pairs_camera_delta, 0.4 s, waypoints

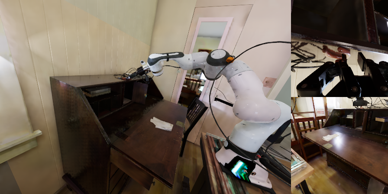R -165 -173 893, -89 43 11, 5 34 -94, 29. Camera 419, 16 -93 -33

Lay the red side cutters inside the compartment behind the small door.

position x=-7 y=-1 z=+6 rotation rx=+0.3 ry=-0.2 rz=+1.0 grip=+1
